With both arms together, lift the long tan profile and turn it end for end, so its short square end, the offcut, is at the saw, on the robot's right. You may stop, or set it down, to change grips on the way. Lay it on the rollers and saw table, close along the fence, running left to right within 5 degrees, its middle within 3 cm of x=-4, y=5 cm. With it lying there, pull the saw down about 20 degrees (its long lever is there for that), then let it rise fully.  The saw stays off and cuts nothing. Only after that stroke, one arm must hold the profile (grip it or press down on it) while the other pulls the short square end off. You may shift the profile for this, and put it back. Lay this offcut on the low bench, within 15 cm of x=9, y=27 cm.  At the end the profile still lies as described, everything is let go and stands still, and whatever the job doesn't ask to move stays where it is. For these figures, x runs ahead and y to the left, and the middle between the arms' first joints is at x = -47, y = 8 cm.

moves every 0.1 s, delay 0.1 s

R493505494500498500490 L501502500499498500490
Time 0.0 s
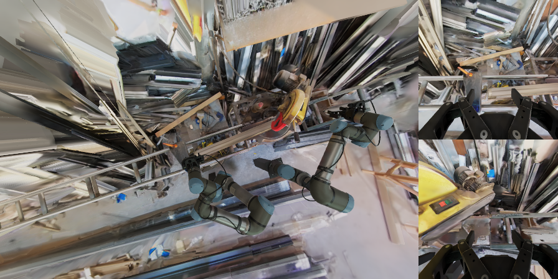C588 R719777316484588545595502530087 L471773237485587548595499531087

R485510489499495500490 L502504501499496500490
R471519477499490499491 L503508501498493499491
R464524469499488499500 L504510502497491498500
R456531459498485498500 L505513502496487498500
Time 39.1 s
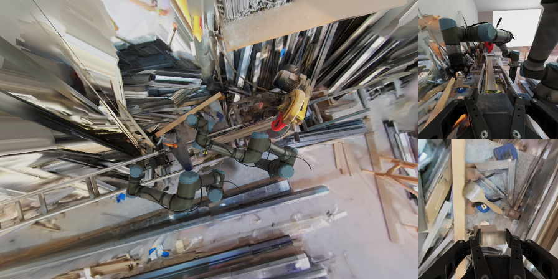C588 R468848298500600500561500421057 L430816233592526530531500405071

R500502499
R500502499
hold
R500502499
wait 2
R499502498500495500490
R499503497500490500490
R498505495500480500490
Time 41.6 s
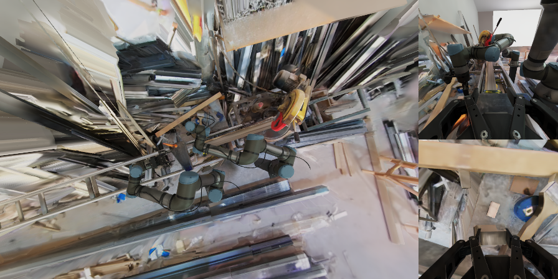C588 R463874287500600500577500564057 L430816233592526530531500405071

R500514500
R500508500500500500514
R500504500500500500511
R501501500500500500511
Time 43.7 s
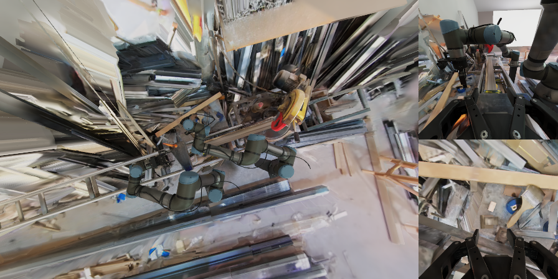C588 R463851287500600500577500564068 L430816233592526530531500405071

R500498500
hold
hold
R499498501
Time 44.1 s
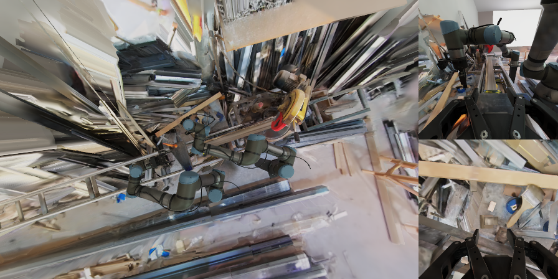C588 R464851287500600500577500564068 L430816233592526530531500405071

R499498501
hold
R501502500
R501502500
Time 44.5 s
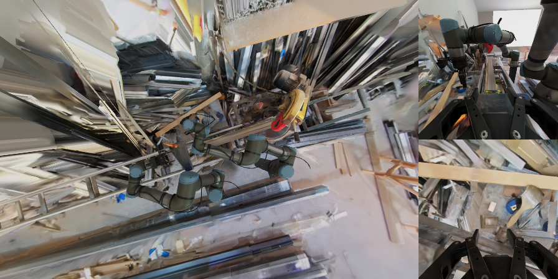C588 R463850287500600500577500564068 L430816233592526530531500405071

hold
hold
hold
hold
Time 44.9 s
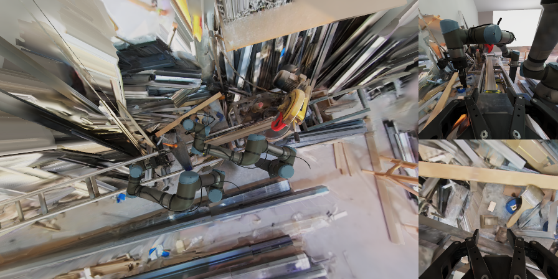C588 R463850287500600500577500564068 L430816233592526530531500405071

hold
hold
hold
hold
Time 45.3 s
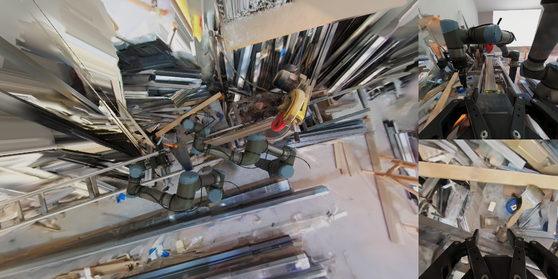C588 R463850287500600500577500564068 L430816233592526530531500405071

hold
hold
hold
hold
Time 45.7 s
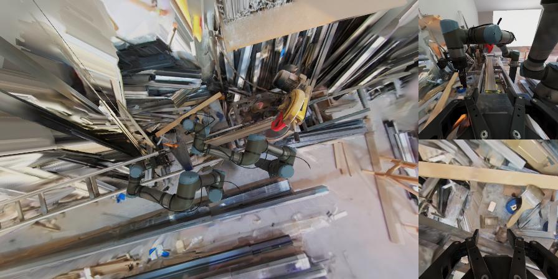C588 R463850287500600500577500564068 L430816233592526530531500405071

hold
hold
hold
hold
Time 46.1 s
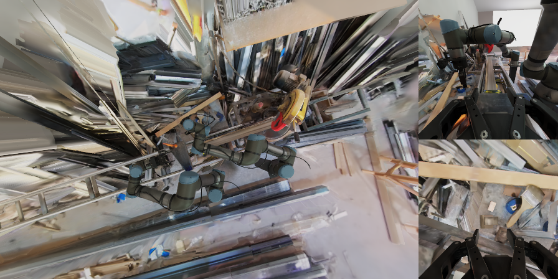C588 R463850287500600500577500564068 L430816233592526530531500405071

done
